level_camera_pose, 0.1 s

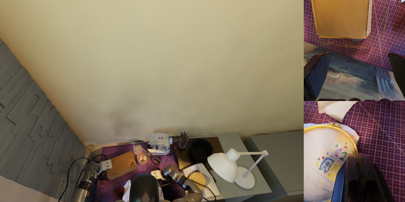R -30 1089 286, -72 65 -24, -30 2 95, 3. L -336 964 313, 11 98 18, 38 12 -92, 72. Camera 1122, -2 72 69, 100 3 0
R493772322428565476470502595003 L416741328511598518538512408072

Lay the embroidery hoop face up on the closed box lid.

R492770323427565477470501595000 L416741328511598518538512408073
